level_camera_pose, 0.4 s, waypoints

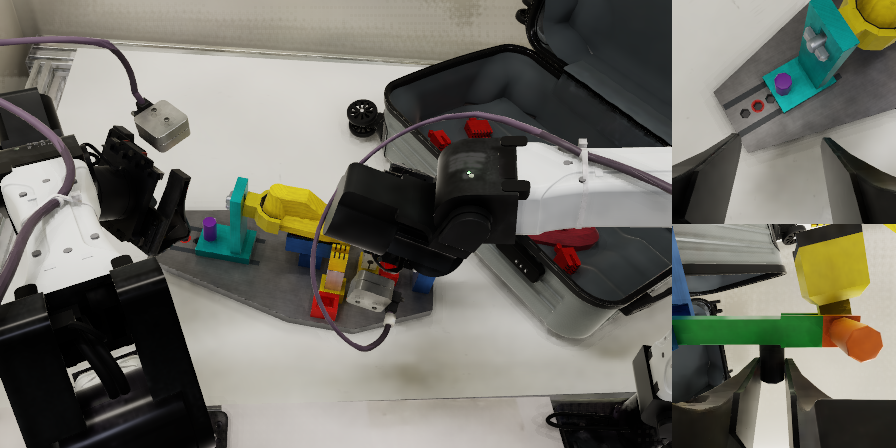R 148 496 498, 0 62 78, -98 -16 12, 17. L -135 578 482, 54 55 64, 78 -4 -62, 59. Camera 710, 10 76 64, 99 -13 0
R537624374500562578402484512017 L466644371554555564578496438059

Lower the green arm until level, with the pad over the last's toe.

R534626374511562578401505511000 L466645370554555564578496438060
